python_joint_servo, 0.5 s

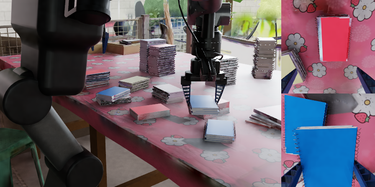R joints -83 -87 92 -113 90 -64 -96, 329 -300 90, 1 0 -100, -79 62 0, 80. L joints -89 100 -88 -109 -76 -73 62, 328 385 180, 0 0 -100, -2 100 0, 100. Camera -411 -993 411, 56 78 -28, 81 -58 0
right.servo_j([-1.441, -1.523, 1.597, -1.968, 1.565, -1.113, -1.675])
right.gripper.move(0.080)
left.servo_j([-1.553, 1.754, -1.542, -1.898, -1.328, -1.274, 1.088])
left.gripper.move(0.100)

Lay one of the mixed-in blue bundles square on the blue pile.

right.servo_j([-1.328, -1.521, 1.635, -1.726, 1.505, -0.998, -1.755])
right.gripper.move(0.062)
left.gripper.move(0.101)
